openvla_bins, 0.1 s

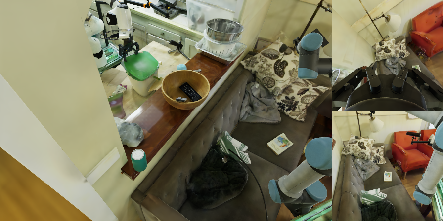R 742 -324 1149, 42 -10 90, 53 83 -15, 66. Camera 1726, 0 -63 -78

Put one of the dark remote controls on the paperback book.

103 126 132 125 124 120 198
